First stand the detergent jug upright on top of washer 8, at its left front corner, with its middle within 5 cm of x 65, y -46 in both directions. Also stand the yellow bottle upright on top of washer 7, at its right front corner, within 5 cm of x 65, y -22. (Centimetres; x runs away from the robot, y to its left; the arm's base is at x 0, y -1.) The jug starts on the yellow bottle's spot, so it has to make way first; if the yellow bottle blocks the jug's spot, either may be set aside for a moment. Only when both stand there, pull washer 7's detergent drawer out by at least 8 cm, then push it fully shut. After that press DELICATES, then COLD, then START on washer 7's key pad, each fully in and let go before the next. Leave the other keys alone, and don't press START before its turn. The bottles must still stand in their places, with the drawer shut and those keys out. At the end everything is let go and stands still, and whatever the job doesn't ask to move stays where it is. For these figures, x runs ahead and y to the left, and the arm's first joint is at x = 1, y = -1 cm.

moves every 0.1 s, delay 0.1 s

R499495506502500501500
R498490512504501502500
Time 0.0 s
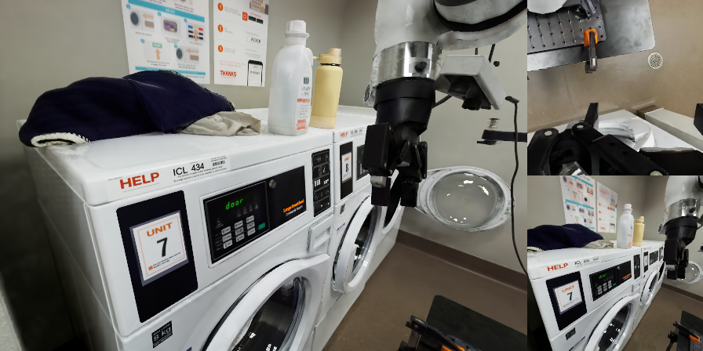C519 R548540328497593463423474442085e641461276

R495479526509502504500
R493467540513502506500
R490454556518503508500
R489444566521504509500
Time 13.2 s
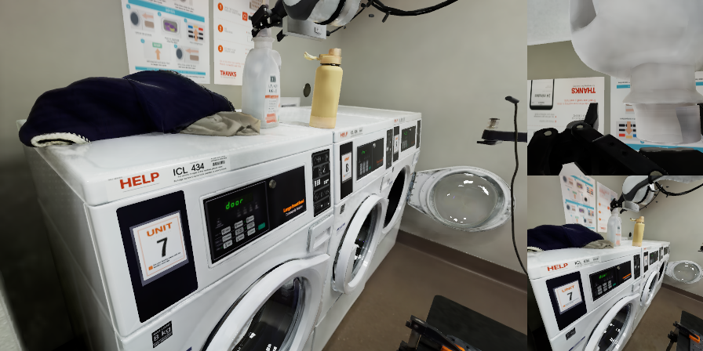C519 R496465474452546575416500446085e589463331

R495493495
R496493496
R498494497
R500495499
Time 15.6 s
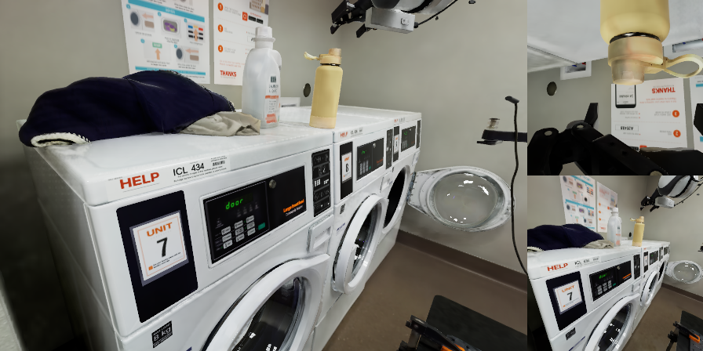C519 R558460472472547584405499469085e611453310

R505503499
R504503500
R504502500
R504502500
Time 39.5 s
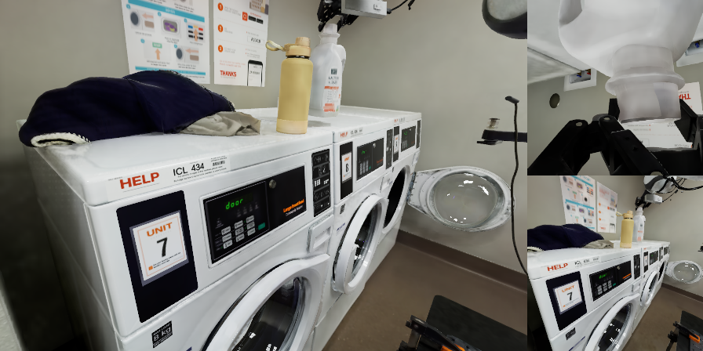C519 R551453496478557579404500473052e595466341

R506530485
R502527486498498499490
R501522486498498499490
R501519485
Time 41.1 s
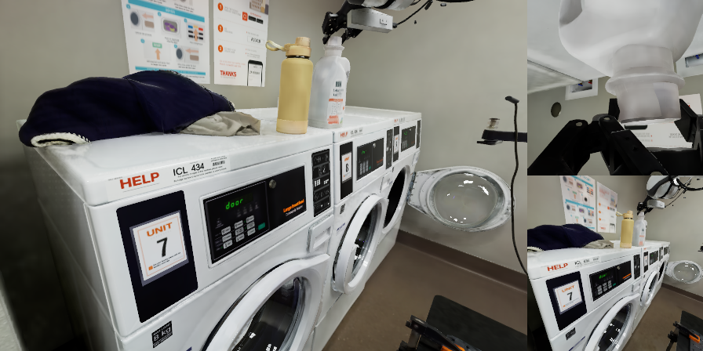C519 R554463492477558578404499472052e599461332

R500506502
R500506502
R500506502
R500506502
R500506502
R500506502
R500506502
R500506502499500499533
R500506502499500499533
R500506502499500499533
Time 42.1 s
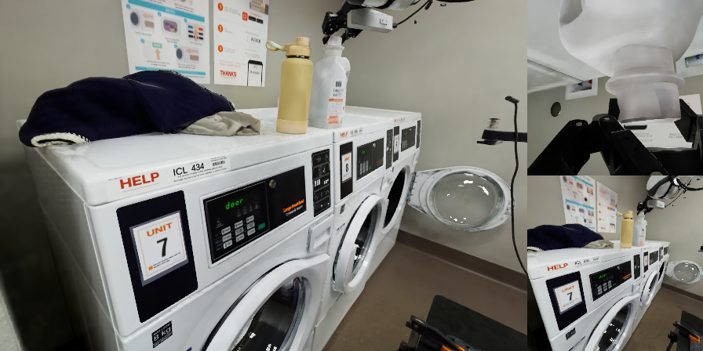C519 R554463492478558578404500472055e599461332

R499501502500500500525
R499494501501500501516
R502493501501501501507
R502492501
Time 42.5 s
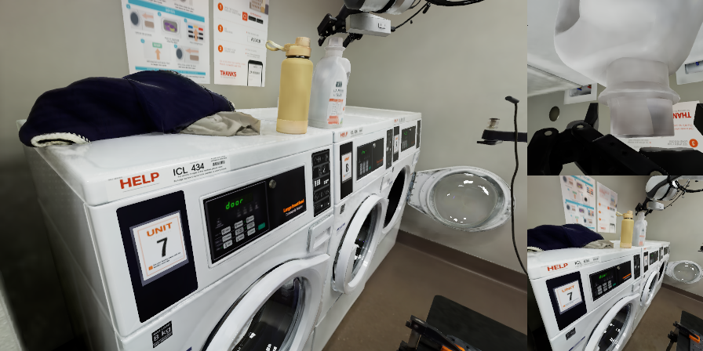C519 R554466493478560577404501472085e599461333

R501492500
R500493500
R500494500
R500497500
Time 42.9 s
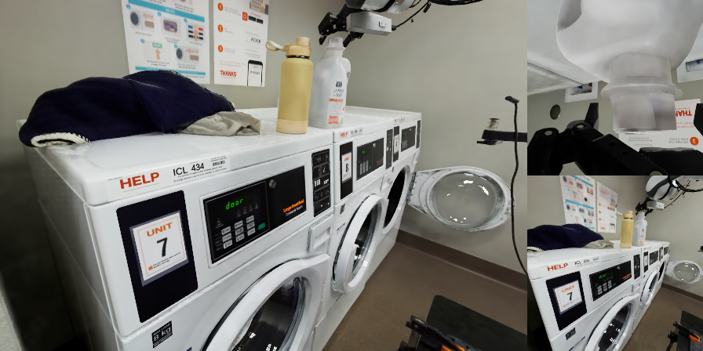C519 R554465493478559578404501472084e599461333

hold
hold
R501496495
R503491490
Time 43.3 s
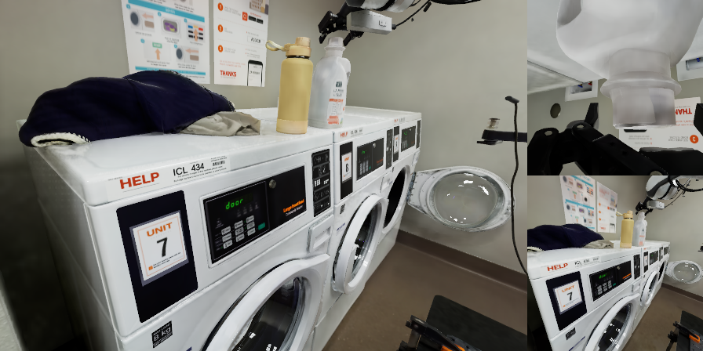C519 R554464493478559578404501472084e599461333

R506481477
R509473465
R511479448497499500500
R512489435495499499500
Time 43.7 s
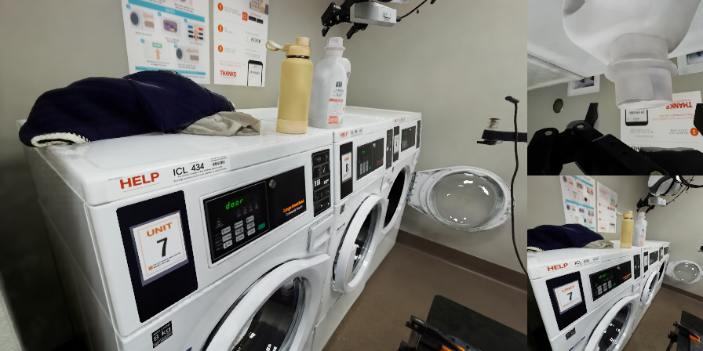C519 R556457489478557579404501473084e601459329

R512515423492498498500
R511536415490497498500
R509553410489496498500
R508561407489495498500
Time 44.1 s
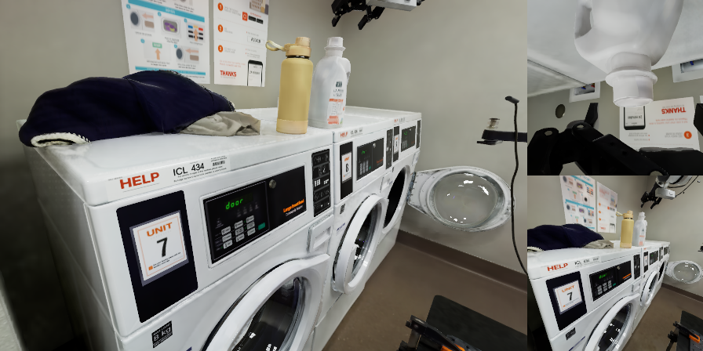C519 R560456472479562576404501473084e607455315

R507566407489495497500
R507568407490495497500
R505573413490494497460
R503578419491493496460
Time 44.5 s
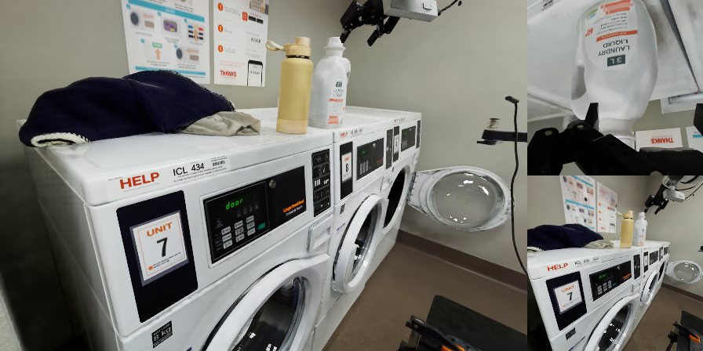C519 R562471451478570568405501469083e617453298

R500584429492492495462
R496588439493491495473
R492590451495490495483
R490592460496489495493
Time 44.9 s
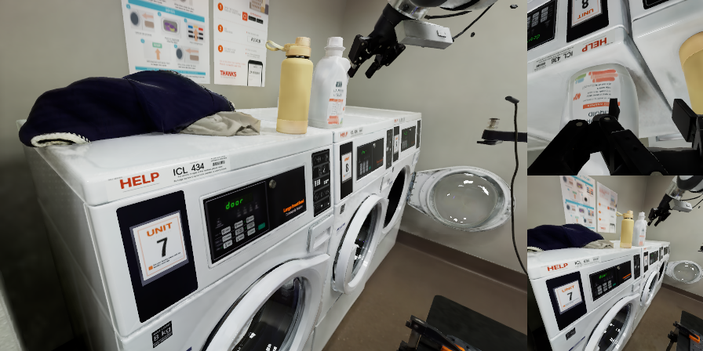C519 R562493433478577560407502464048e623454286

R488593466497488494500
R488592469497487494500
R488591471497487494500
R488591474497486494500
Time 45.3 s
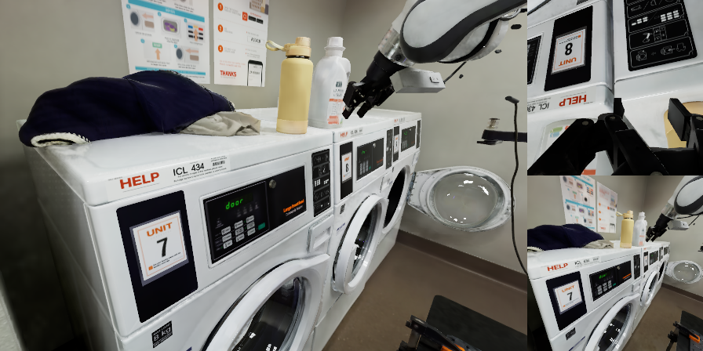C519 R559519424478581554411505455044e625455284

R488591476497487494500
R487592477497487493500
R487592478497487493500
R487592478497487494500
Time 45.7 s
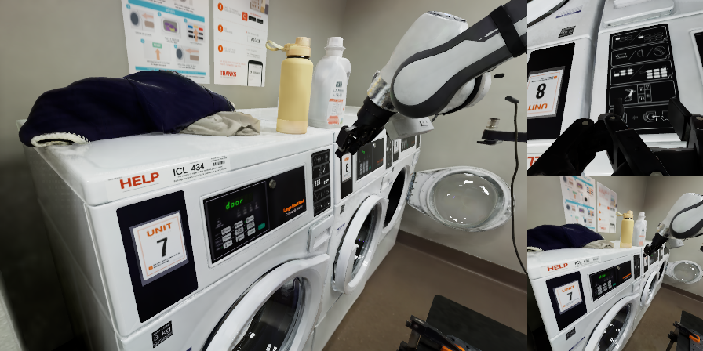C519 R556545418478585548416509446044e622454290

R487592479497487494500
R488592479497487494500
R490584481497488494500
R491576483497489494500
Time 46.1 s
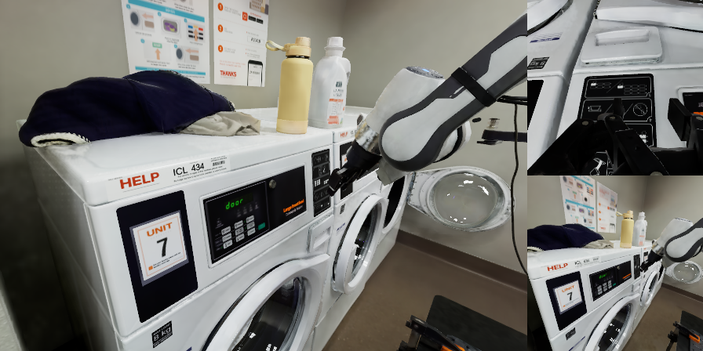C519 R553570412478588542423511437044e614453302

R493559487498492496500
R495544490499493497500
R496527492500495498500
R497514495500497499500
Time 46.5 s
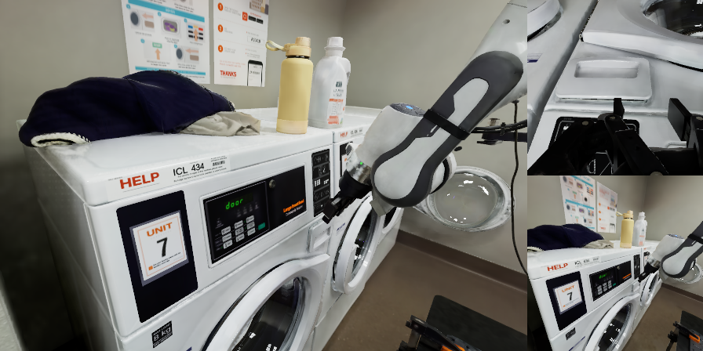C519 R551587409479590538428512432044e605454314

R498506497
R498502498
R498502498
R498502497
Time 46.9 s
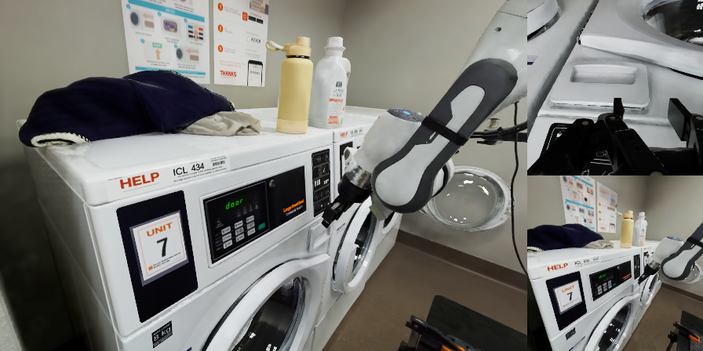C519 R551589408480590538429513430044e604455316

R498502498
R499503498
R500503498
R501502498
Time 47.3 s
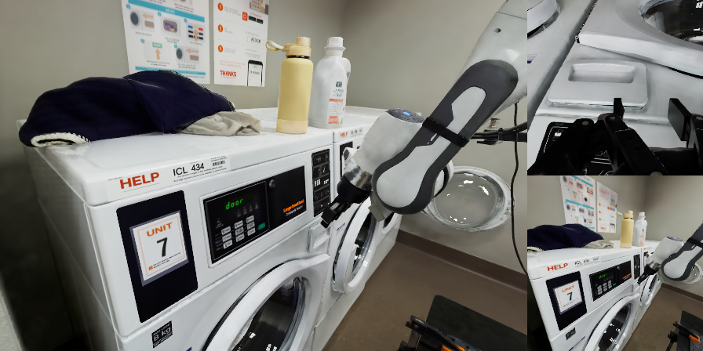C519 R550589408479590538429513430044e604455316

R501501498
hold
R501499498
R501499498
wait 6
R500506500
R500513501
R500530503
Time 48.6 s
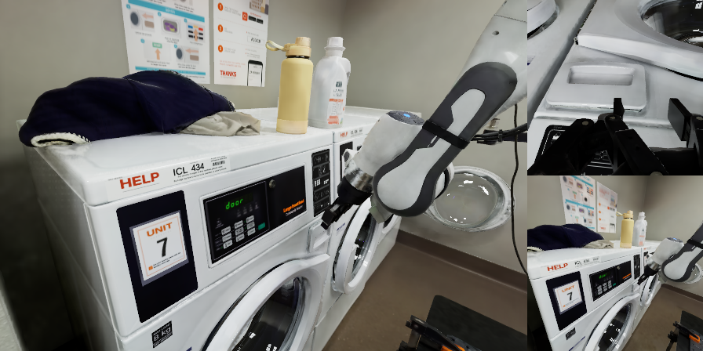C519 R550590407479590538430513430044e603455318

R499547506500499500500
R498561508
R497569511
R494561516
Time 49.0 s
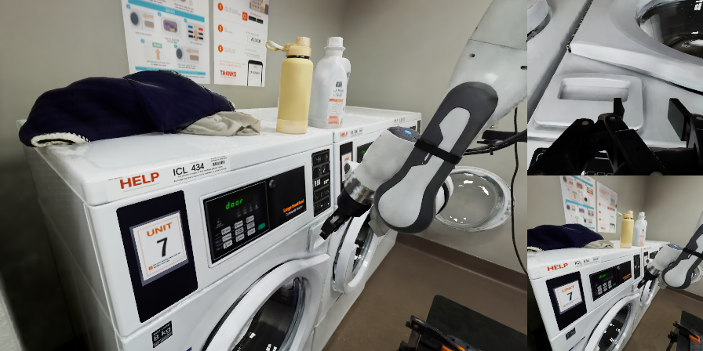C519 R550599406477590538430511430044e598458325

R491550522
R486534527
R482522528
R480514527
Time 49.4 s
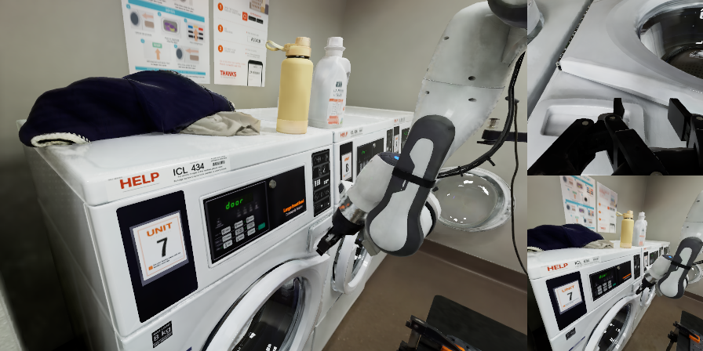C519 R549612409477590537430511429044e588466336

R479509524
R485508518
R490508513
R495508509
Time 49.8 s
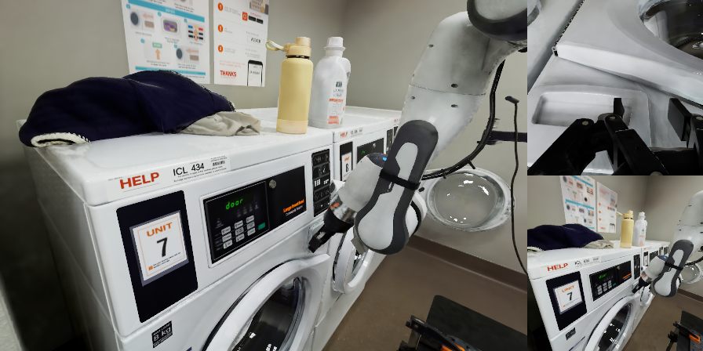C519 R545613413476589538431512429044e586468339

R496508507
R497508507
R497507506
R498505505
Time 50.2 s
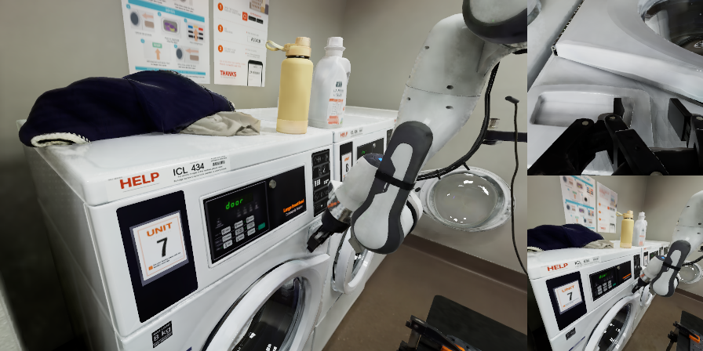C519 R544614414477590538430512430044e585469340

R500503503
R501501502
R502499501
R502498500
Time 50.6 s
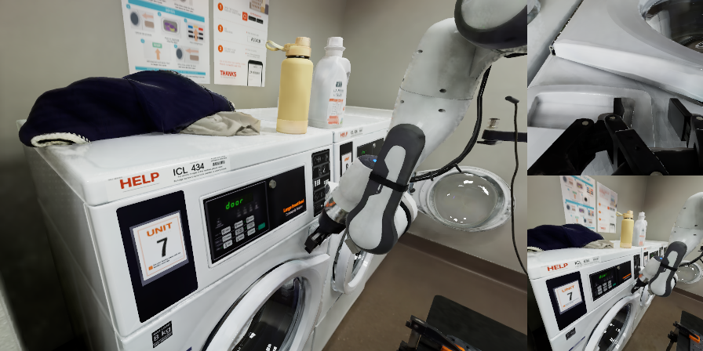C519 R543616415478590537430512430044e583470341

R502498500
R502498499
R502498499
R502498499
R501498499
R501498499
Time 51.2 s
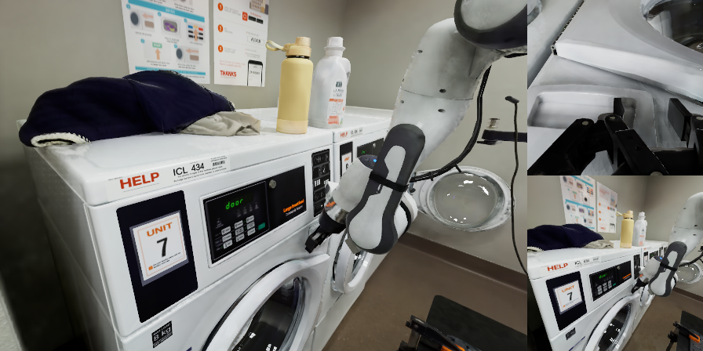C519 R544616416478590538430513430044e583470341

R501498498
R501498498
R500498498500500501460
R500498498500500501460
R500498498500500501460
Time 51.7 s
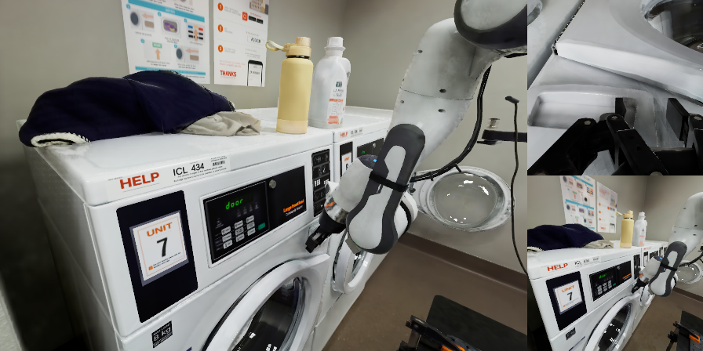C519 R544616416478590538430513430036e583470341

R500498498500500501469
R501499498500500501479
R501499499500500501482
R501499499500500501482
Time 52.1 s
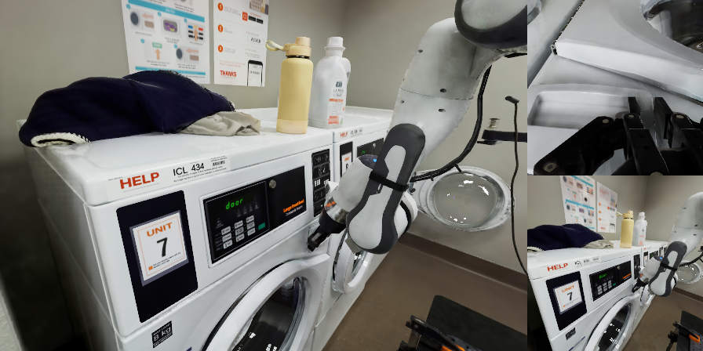C519 R543615416478590538430513430018e583470341

R501499499500500501482
hold
hold
hold
hold
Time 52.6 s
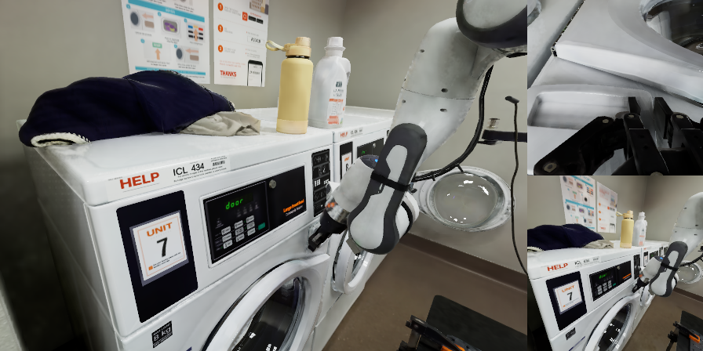C519 R544615415478590537430512430018e584470341

R504499496
R508499492
R517499485
R523500479
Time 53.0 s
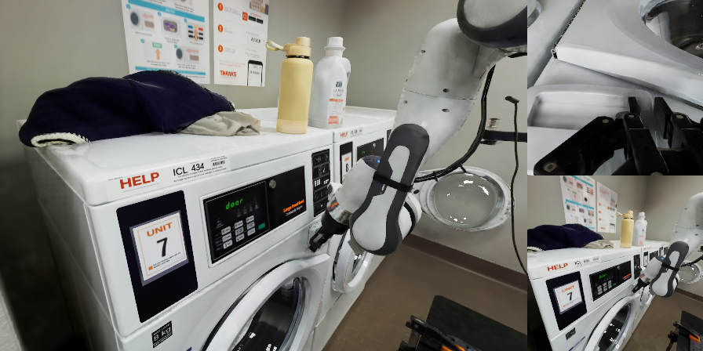C519 R545616414477590537430512430017e584470341

R528500475
R529500474
R523500480
R520499483
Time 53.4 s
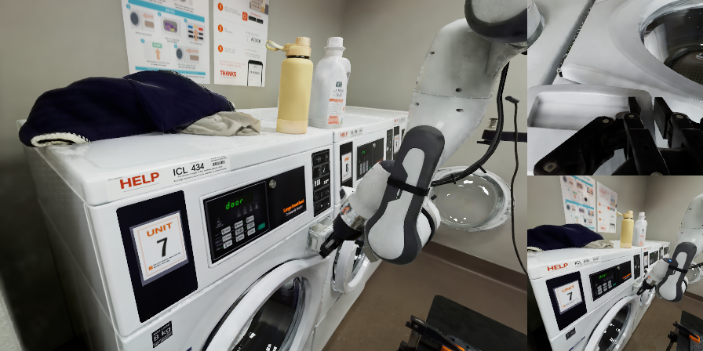C519 R552616408477590538430511430017e586468340

R517499485
R516499487
R514499488
R511499491
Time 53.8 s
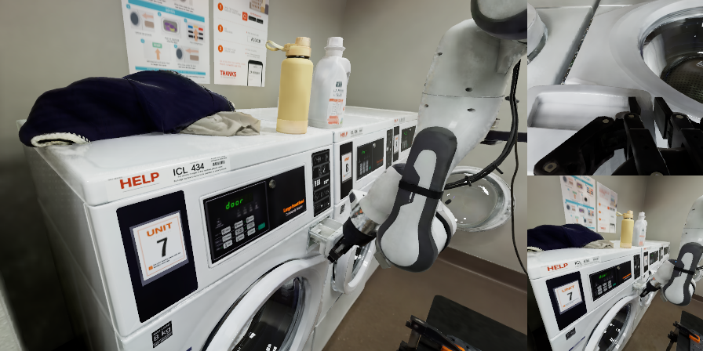C519 R557616404477590538430511430017e588467339

R510499492
R509499493
R509499493
R509499493
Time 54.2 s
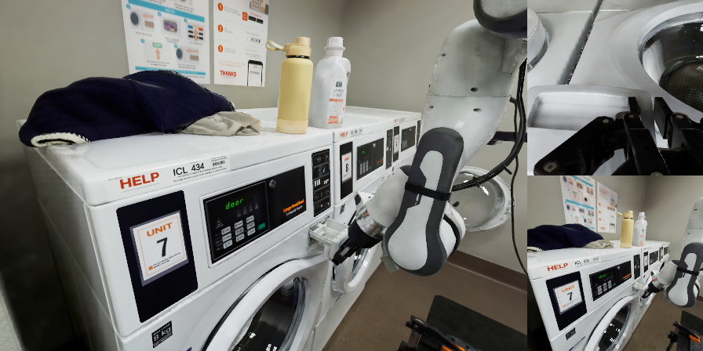C519 R559616401477590538430511430017e588467339

R508499494
R506499496
R504498498
R502498499
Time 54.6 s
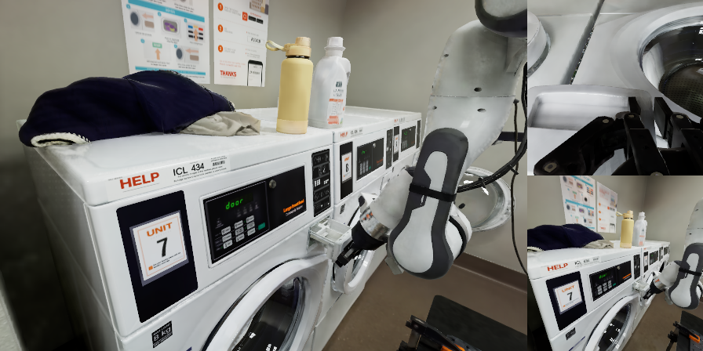C519 R561616400477590538430511430017e589467339

R502498500
R501498500
hold
R500498501
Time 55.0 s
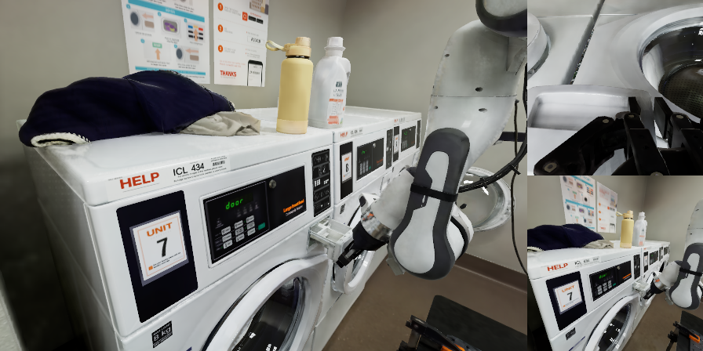C519 R561616399477590537429511430017e589467339

R500498502
R499498502
R499498502
R499498502
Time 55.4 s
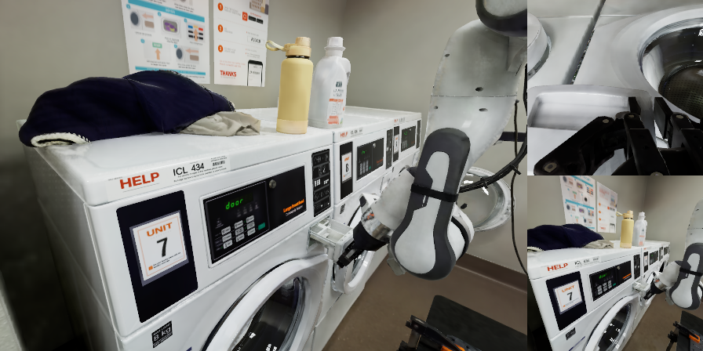C519 R562616399478590537430512430017e589467338

R499498502
R499498502
R497499504
R495499505
R495499505
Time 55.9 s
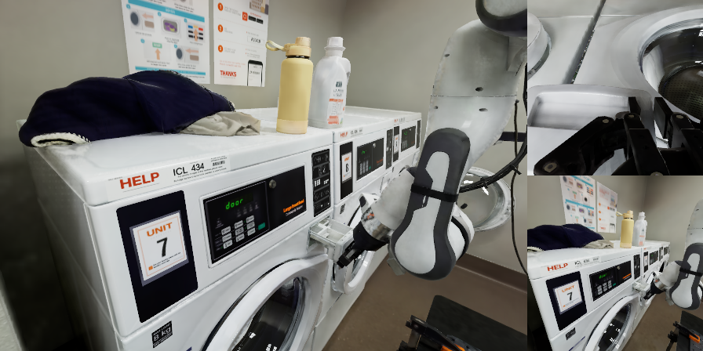C519 R562616399478590537430512430017e589467338

R495499505
R495499505
R495499505
R489499510
R484498515
R475498523
R468498529
R464498533
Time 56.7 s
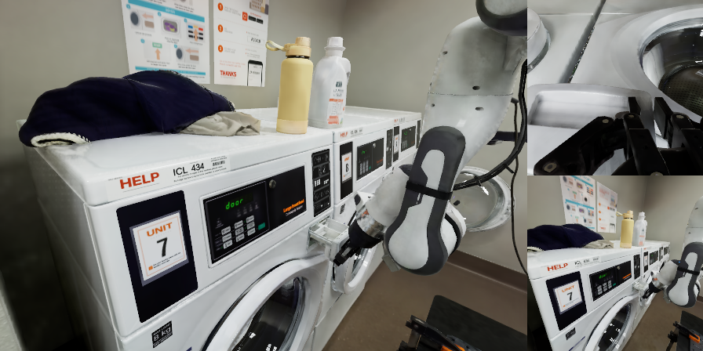C519 R559616402479591537431513428018e588467338

R462498534501502502490
R466498531502502503490
R469498528502502503490
R472498525502502503490
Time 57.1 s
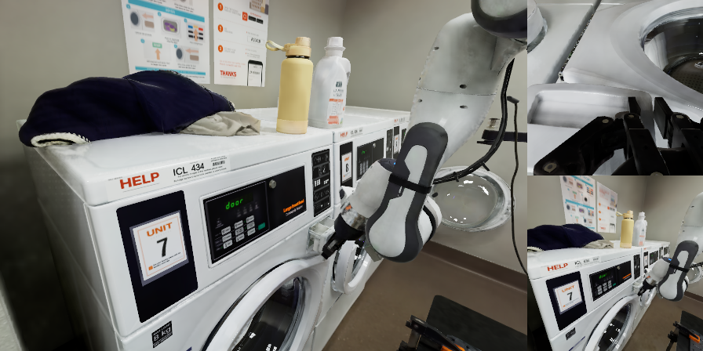C519 R552616408479591536432513428018e586468338

R476498522502503503490
R477499520502503503490
R479499518501503503490
R480499517501503503490
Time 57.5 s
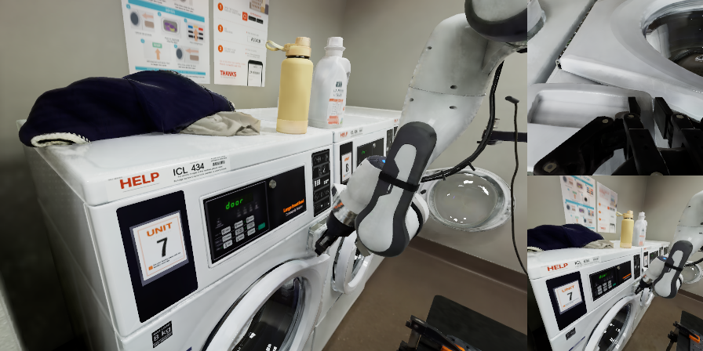C519 R548616412480591536432514428018e585469339

R481499517501502504490
R481499516501502504490
R482499516501502504490
R484499514501503504490
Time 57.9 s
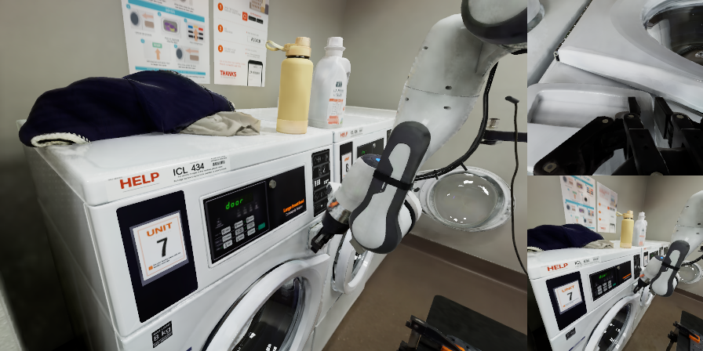C519 R545616414480591536432514428018e584469340

R486499512501503504490
R488499510501503504490
R489499509501503504490
R489499509501503504490
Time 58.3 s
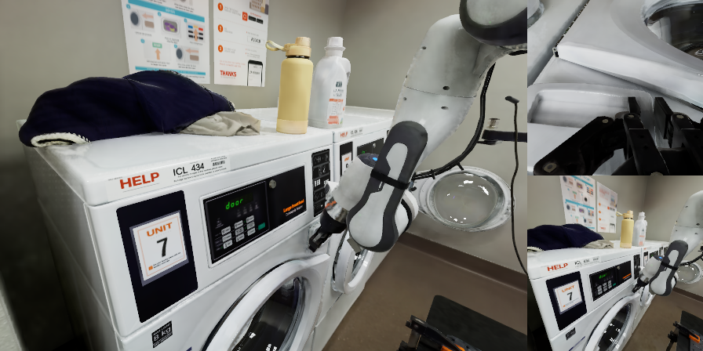C519 R544615415480591536432514428018e584470340

R489499509501503504490
R491499507501503503490
R492499506501502503490
R492499506501502503490
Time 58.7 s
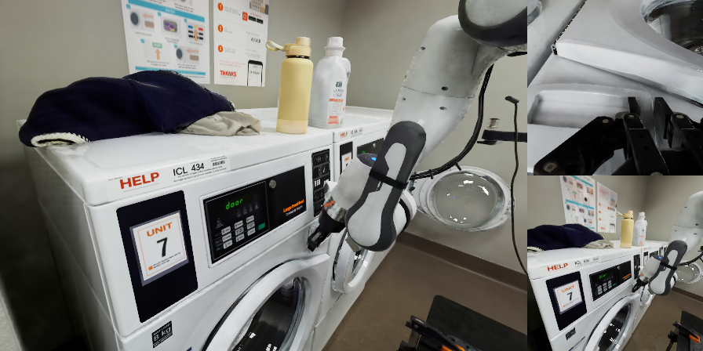C519 R544615416479591536432513428018e584470341

R492499506501502503490
R492499506501502503490
R492499506501502502490
R492499506501502502490
R492499506501502502490
R492499506501502502490
R492499506501502502490
R492499506501502502490
R494500504501502502531
R496500503501502502531
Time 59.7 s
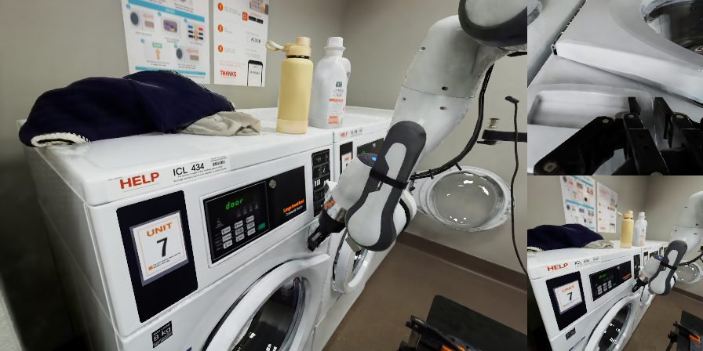C519 R544615416479591536432513428018e584470341

R496500503501502502531
R499500503501502502522
R505498500501502501513
R510495496
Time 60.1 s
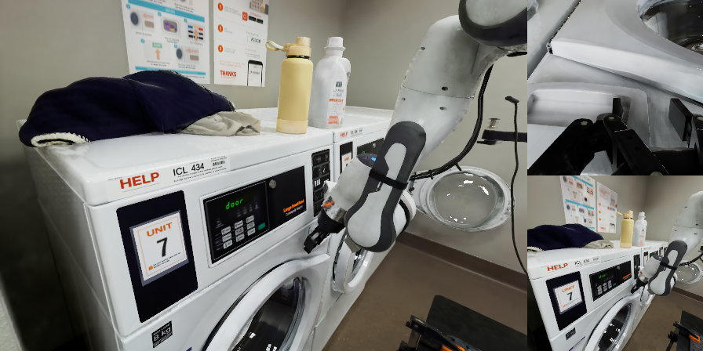C519 R542615415478591536431512429047e584470340

R520491487
R530486478
R531480466
R530478455498500500500
